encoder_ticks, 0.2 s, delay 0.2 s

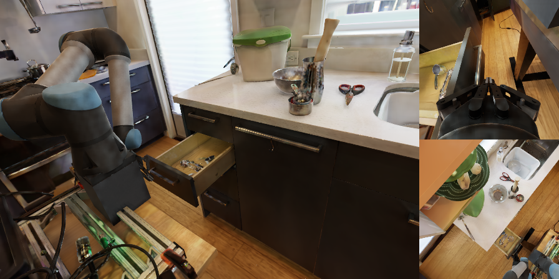R joints -139 -16 141 -193 -130 146, 173 116 -235, 22 -67 -71, -96 0 -29, 1. Camera -165 -643 369, 60 62 -51, 65 -74 -13
469,1861,3657,-152,565,3708,1

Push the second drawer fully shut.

450,1865,3651,-178,557,3685,0
